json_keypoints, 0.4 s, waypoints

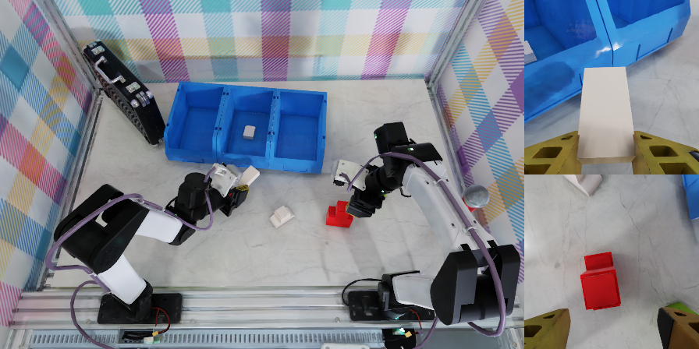R 232 -220 141, 14 36 -92, 95 -30 3, 59. L 313 63 67, 64 -64 -42, -70 -71 1, 31. Camera -165 -12 950, 50 1 -87, -1 -100 -2
{"right": {"points": [215.5, -262.8, 252.2, 194.4, -208.2, 140.2, 269.8, -231.6, 142.5]}, "left": {"points": [235.6, 140.0, 116.5, 294.9, 44.8, 66.9, 330.8, 81.0, 66.5]}}

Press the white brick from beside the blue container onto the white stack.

{"right": {"points": [196.0, -263.8, 265.3, 194.4, -178.8, 172.0, 258.6, -223.5, 163.4]}, "left": {"points": [216.9, 139.0, 142.0, 277.2, 46.8, 93.3, 290.1, 60.7, 87.0]}}
